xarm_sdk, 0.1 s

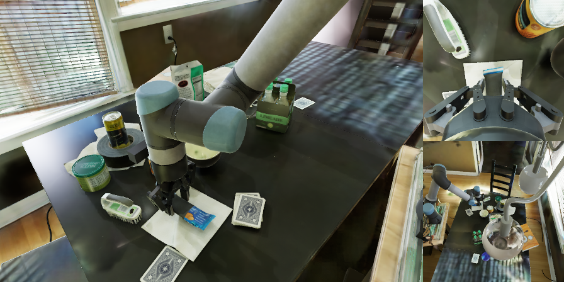R 519 243 43, 0 0 -100, -1 -100 0, 44. Camera 198 498 525, 50 -62 -60, -80 -60 -4
arm.set_servo_cartesian([519.4, 243.1, 42.7, -180.0, 0.1, -0.8])
arm.set_gripper_position(436)

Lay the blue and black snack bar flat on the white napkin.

arm.set_servo_cartesian([519.2, 241.9, 37.8, -180.1, 0.3, -0.8])
arm.set_gripper_position(310)
